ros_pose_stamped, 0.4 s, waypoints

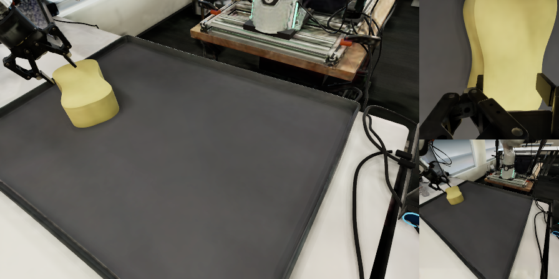R 611 -284 108, -32 13 -94, -86 37 35, 66. Camera 879 367 465, -54 -42 -72, -56 82 -6
pose: {position: {x: 0.6111, y: -0.2837, z: 0.1083}, orientation: {x: 0.541, y: -0.823, z: -0.145, w: 0.100}}
gripper: {position: 0.0659}

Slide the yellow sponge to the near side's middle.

pose: {position: {x: 0.6017, y: -0.2862, z: 0.0616}, orientation: {x: 0.532, y: -0.828, z: -0.147, w: 0.098}}
gripper: {position: 0.0658}
